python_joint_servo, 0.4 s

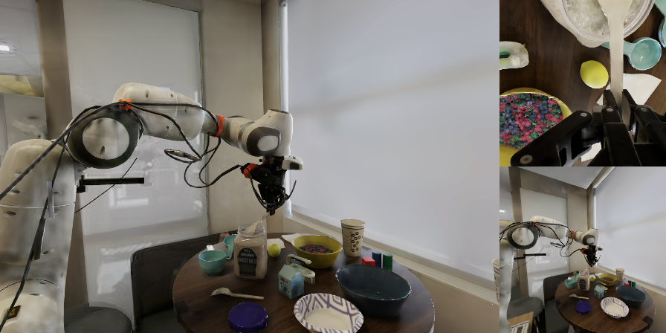R joints 9 9 3 -93 15 109 -6, 619 183 196, 8 29 -95, -24 93 27, 11. Camera 171 -555 413, 45 89 -7, 89 -45 -2
arm.servo_j([0.152, 0.155, 0.044, -1.620, 0.270, 1.896, -0.104])
arm.gripper.move(0.011)

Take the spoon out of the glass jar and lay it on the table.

arm.servo_j([0.210, 0.330, 0.037, -1.204, 0.098, 1.557, 0.113])
arm.gripper.move(0.000)
